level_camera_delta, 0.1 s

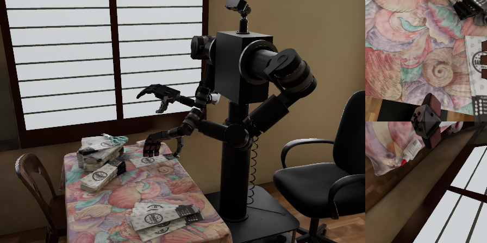R -179 718 2223, -87 38 -32, -35 0 94, 117, tips -37 84 167, 68 210 227, 65 238 202, 65 258 170. L -79 871 1816, 44 67 59, 86 -50 -7, 117, tips -32 -92 163, 53 -217 211, 48 -243 186, 46 -261 153. Camera 957, 0 34 94, 100 0 0

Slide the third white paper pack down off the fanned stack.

Rt500500499i500500500m500500500r499500500 L501499498500500500499t500500500i500500500m500500500r500500500
